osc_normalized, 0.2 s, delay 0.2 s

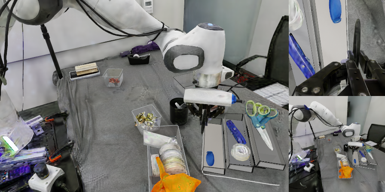R 661 -321 111, 3 -5 -100, -70 71 -5, 11. Camera 251 -734 618, 33 75 -57, 90 -44 -7

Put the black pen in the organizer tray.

[0.009, 0.003, -0.003, 0.003, 0.010, -0.005, 1.00]
